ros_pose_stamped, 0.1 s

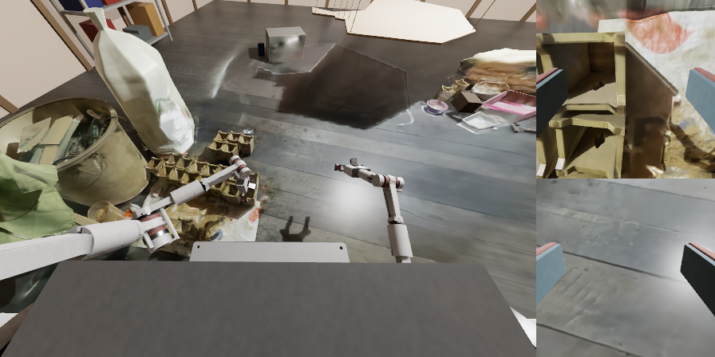R 712 -403 295, 75 0 -66, -1 -100 -1, 78. L 583 120 191, 6 -6 -100, -99 14 -7, 78. Base. Camera 117 0 1046, 56 1 -83, 1 -100 0
right_pose: {position: {x: 0.7121, y: -0.4030, z: 0.2954}, orientation: {x: -0.911, y: 0.007, z: -0.413, w: 0.001}}
right_gripper: {position: 0.0782}
left_pose: {position: {x: 0.5832, y: 0.1197, z: 0.1910}, orientation: {x: -0.655, y: 0.755, z: -0.042, w: 0.002}}
left_gripper: {position: 0.0782}
base: {forward: 0.0000, left: 0.0000, turn_left: 0.000}

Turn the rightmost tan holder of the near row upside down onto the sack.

left_pose: {position: {x: 0.5832, y: 0.1197, z: 0.1910}, orientation: {x: -0.655, y: 0.755, z: -0.041, w: 0.001}}
left_gripper: {position: 0.0753}
base: {forward: -0.0001, left: 0.0002, turn_left: 0.001}
